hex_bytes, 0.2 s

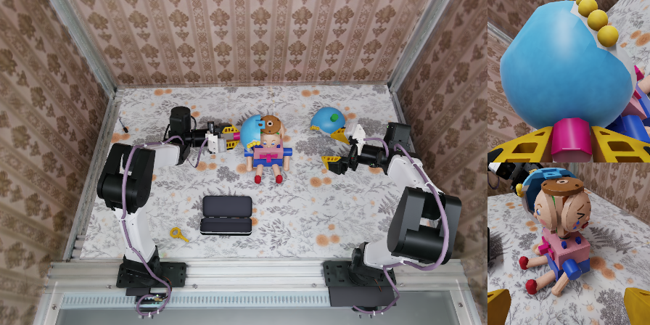R 237 773 484, -86 28 42, 44 -1 90, 81. L -47 806 554, 97 17 17, 0 70 -71, 24. Camera 958, -2 87 49, 100 3 0

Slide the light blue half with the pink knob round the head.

8008008008008008002117FA7FD8017FA7F17FDFFF
